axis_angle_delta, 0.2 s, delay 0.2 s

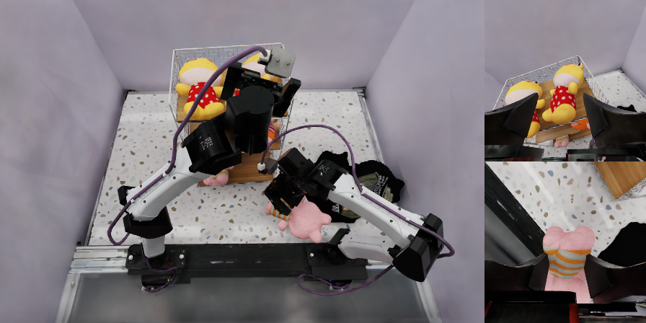R 140 -117 156, 13 41 -90, 79 -59 -16, 61. L 292 -26 535, 99 -13 -2, -14 -96 -24, 88. Camera -150 6 980, 47 0 -88, -1 -100 -1

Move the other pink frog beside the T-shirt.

right position: 2.7 1.3 -5.0; rotation: 0.89 0.20 0.41 3.7; gripper: 2.1
left position: 0.0 0.0 0.0; gripper: 8.9
